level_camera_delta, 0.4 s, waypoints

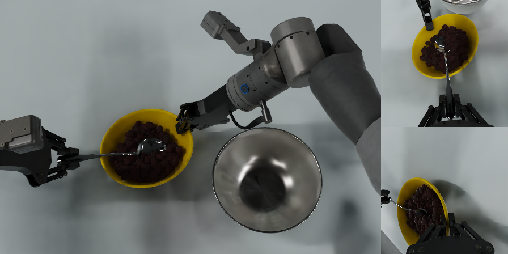R -12 853 354, -61 79 -9, 76 61 24, 5. L -185 847 300, 78 61 15, 11 10 -99, 14. Camera 895, 0 92 39, 100 0 0

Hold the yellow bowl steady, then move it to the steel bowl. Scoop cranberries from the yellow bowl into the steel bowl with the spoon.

R496500498499500501495 L512492484500502498486
